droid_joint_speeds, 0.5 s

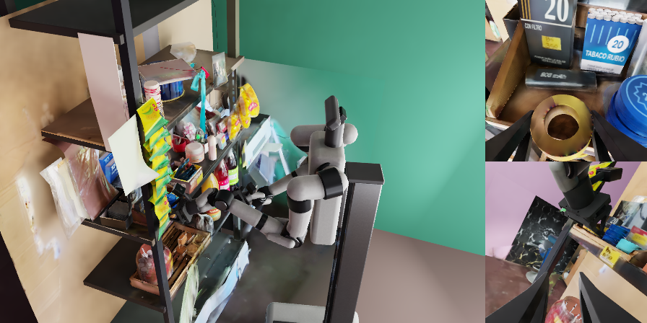R joints 19 41 -16 -100 -4 -56 -15, 421 -83 -36, 56 79 26, 63 -60 49, 26. L joints 10 -9 -18 -120 -10 49 11, 622 64 27, 92 -2 -39, -2 -100 0, 49. Torso joints 707. Base. Camera 185 1380 1197, 9 -82 -56, -99 -11 0

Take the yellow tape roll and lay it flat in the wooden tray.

[0.00, 0.00, 0.00, 0.00, 0.00, 0.00, 0.00, 0.71, 0.02, -0.21, 0.06, 0.15, -0.29, -0.09, -0.21, 0.52, 0.000, 0.000, 0.000, 0.000]
